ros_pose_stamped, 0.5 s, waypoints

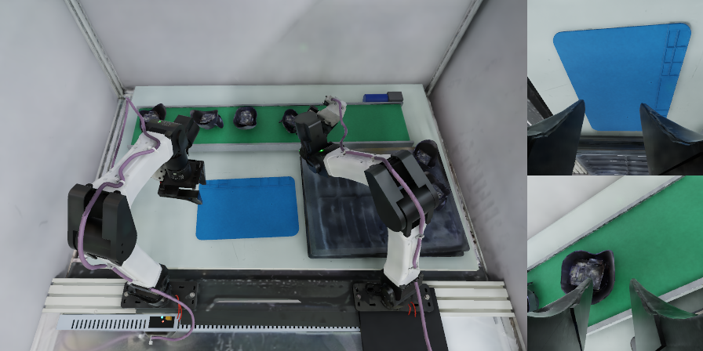R 491 -110 125, 93 -18 -32, -31 -87 -39, 37. L 257 211 122, -3 5 -100, 100 -5 -4, 56. Camera -173 9 950, 50 2 -86, 1 -100 -2
right_pose: {position: {x: 0.4911, y: -0.1098, z: 0.1248}, orientation: {x: -0.775, y: 0.248, z: -0.578, w: 0.066}}
right_gripper: {position: 0.0368}
left_pose: {position: {x: 0.2571, y: 0.2105, z: 0.1216}, orientation: {x: -0.724, y: -0.689, z: -0.004, w: 0.029}}
left_gripper: {position: 0.0559}

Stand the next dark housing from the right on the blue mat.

right_pose: {position: {x: 0.5205, y: -0.1017, z: 0.0841}, orientation: {x: -0.806, y: 0.262, z: -0.521, w: 0.105}}
right_gripper: {position: 0.0358}
left_pose: {position: {x: 0.2572, y: 0.2105, z: 0.1217}, orientation: {x: -0.724, y: -0.689, z: -0.005, w: 0.029}}
left_gripper: {position: 0.0561}
